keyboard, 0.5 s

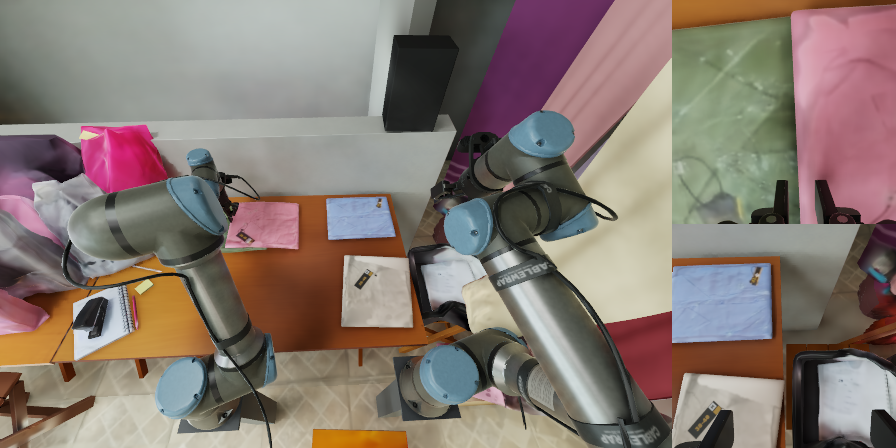R 309 510 487, -2 90 43, 100 1 3, 88. L -443 850 698, 0 100 0, 100 0 5, 20. Camera 919, 0 78 62, 100 0 0

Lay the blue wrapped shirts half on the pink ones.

L> d63 r43 w9 i1 z22
